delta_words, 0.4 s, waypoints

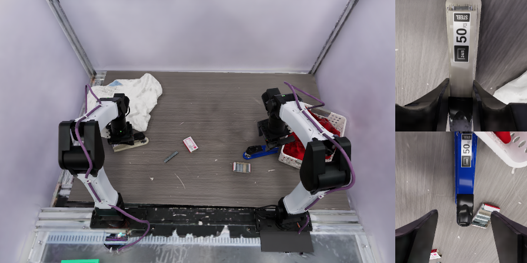R 262 844 447, 20 98 4, 25 -1 -97, 68. L -299 908 486, -19 98 -6, -29 0 96, 25. Camera 948, -1 86 50, 100 1 0

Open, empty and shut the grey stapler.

R right 1 away 1 tipaway 0 open 1 L right 1 near 2 tipnear 1 ccw 1 open 32
